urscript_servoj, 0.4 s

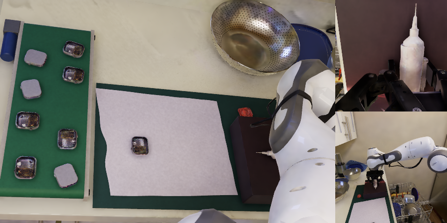R joints 37 42 6 -69 -4 112 49, 488 -566 76, -1 3 -100, 100 -10 -1, 45. Camera 145 -9 859, 49 -30 -82, -16 -96 25
servoj([0.6397, 0.7374, 0.1021, -1.2102, -0.0705, 1.9482, 0.8589])
rq_move(123)

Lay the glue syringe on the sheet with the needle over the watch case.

servoj([0.6440, 0.7215, 0.0977, -1.2337, -0.0778, 1.9771, 0.8726])
rq_move(255)
